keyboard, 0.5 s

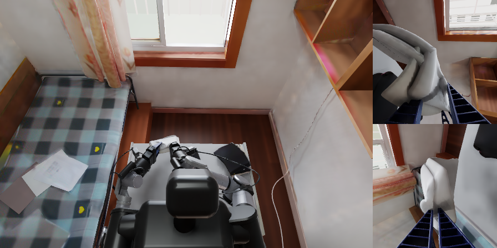R -87 1098 583, -28 59 76, 9 80 -59, 10. L -147 1117 606, 43 25 87, 11 -97 22, 39. Camera 1355, 0 83 56, 100 -1 0

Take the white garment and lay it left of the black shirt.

R> r1 w1 z29 L> a1 f1 x39
